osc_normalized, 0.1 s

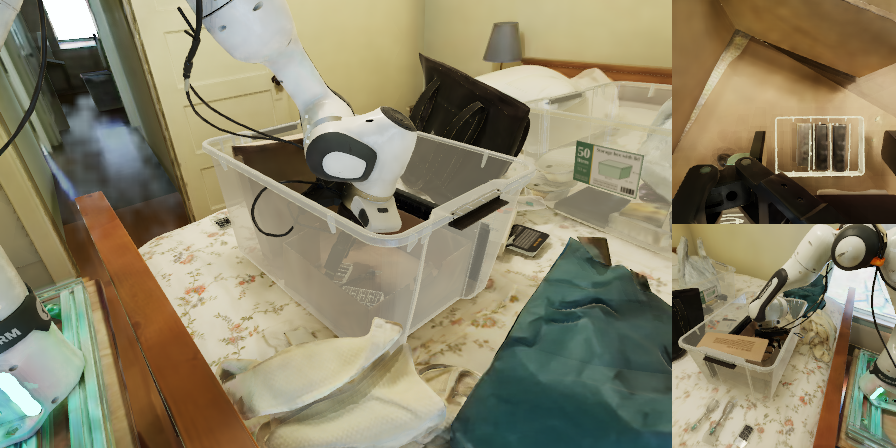R 538 36 34, -22 30 -93, 80 60 0, 83. Camera 189 -557 538, 44 74 -51, 84 -54 -5

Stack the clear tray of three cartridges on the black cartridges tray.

[0.001, 0.000, -0.008, 0.000, 0.000, 0.000, -0.89]
